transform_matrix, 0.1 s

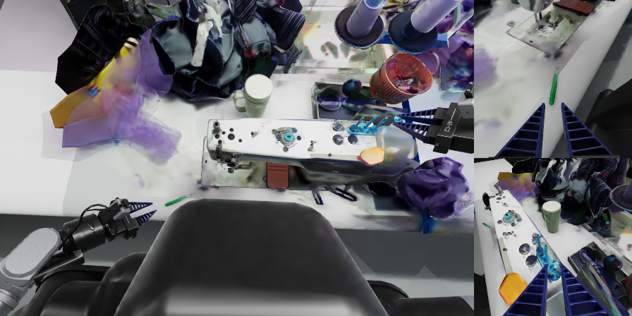R 402 -394 332, 44 75 -49, 86 -50 0, 20. L 195 257 81, 46 -66 -59, -82 -57 0, 25. Camera 120 -15 865, 30 1 -95, 4 -100 0
right matrix: 0.248 0.864 0.438 0.402 0.423 -0.504 0.753 -0.394 0.871 -0.001 -0.490 0.332; gripper: 0.020
left matrix: 0.335 -0.821 0.462 0.195 -0.483 -0.571 -0.664 0.257 0.809 -0.001 -0.588 0.081; gripper: 0.025

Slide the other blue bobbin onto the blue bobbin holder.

right matrix: 0.244 0.865 0.438 0.407 0.423 -0.501 0.755 -0.384 0.873 0.001 -0.488 0.333; gripper: 0.000
left matrix: 0.335 -0.821 0.462 0.195 -0.484 -0.570 -0.664 0.257 0.809 -0.001 -0.588 0.081; gripper: 0.026
